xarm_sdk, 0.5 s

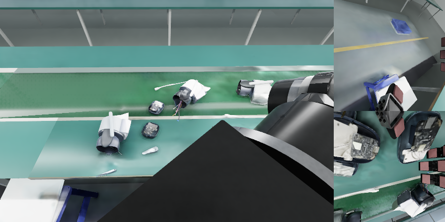R 199 -564 83, 17 58 -80, 98 -18 7, 81, tips -35 88 162, 10 183 205, -12 196 172, -9 216 144. L 463 513 226, 74 -14 -65, -16 -99 4, 117, tips -33 -92 163, 54 -218 212, 49 -244 186, 46 -262 154. Base. Head -40 52. Camera 97 -42 908, 48 -40 -78, -64 -77 1
right.set_servo_cartesian([199.1, -564.3, 82.6, 174.9, -37.0, 82.4])
right.set_gripper_position(589)
right.move_thumb(-35.0, 88.1, 161.5)
right.move_index(10.0, 182.9, 205.0)
right.move_middle(-12.0, 196.2, 171.8)
right.move_ring(-8.9, 216.4, 143.6)
left.set_servo_cartesian([462.6, 513.4, 226.2, 176.8, -49.2, -6.7])
left.set_gripper_position(817)
left.move_thumb(-33.4, -92.1, 162.7)
left.move_index(54.2, -218.1, 211.8)
left.move_middle(49.1, -244.3, 186.3)
left.move_ring(46.4, -261.6, 153.5)
base.move(0.0, 0.0, 0.0)
head.move(-40.1, 51.7)

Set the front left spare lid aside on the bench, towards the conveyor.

right.set_servo_cartesian([313.1, -580.7, 69.2, 175.0, -36.8, 73.7])
right.set_gripper_position(583)
right.move_thumb(-35.1, 88.1, 161.3)
right.move_middle(-11.6, 196.1, 171.6)
right.move_ring(-8.1, 216.4, 143.6)
left.set_servo_cartesian([462.6, 513.3, 226.2, 176.9, -49.1, -6.8])
left.move_thumb(-33.3, -91.9, 163.3)
left.move_index(54.7, -218.3, 211.9)
left.move_middle(49.4, -244.5, 186.4)
head.move(-40.0, 51.8)
